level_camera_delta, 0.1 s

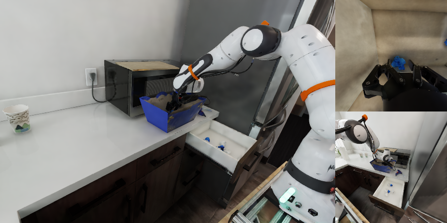R 89 479 1001, -16 98 13, -67 -1 -74, 67. Camera 496, 5 43 90, 99 -13 0

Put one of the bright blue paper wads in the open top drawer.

R497500506503499502460
